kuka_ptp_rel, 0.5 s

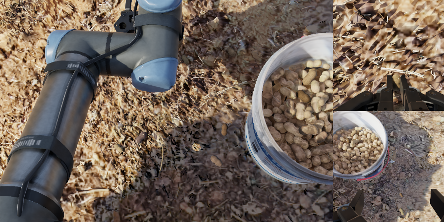R joints -72 -55 -112 -77 81 14, 378 -338 453, 47 -1 -88, 1 -100 2, 88. L joints -93 -138 -73 -59 90 -90, 742 100 18, 0 0 -100, 100 -7 0, 12. Camera 369 57 953, 26 4 -97, 1 -100 -4

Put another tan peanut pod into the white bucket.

L: PTP_REL {A1 0.00, A2 2.22, A3 1.08, A4 -3.31, A5 0.00, A6 0.01}
L: GRIP(11.9)
